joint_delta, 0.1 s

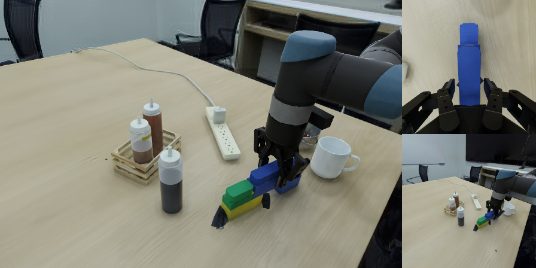R joints -165 -73 125 -142 -90 110, 418 248 76, 0 0 -100, -99 10 0, 48. Camera 194 640 473, 64 -51 -58, -60 -80 4

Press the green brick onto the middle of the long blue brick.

R500485495521500500505
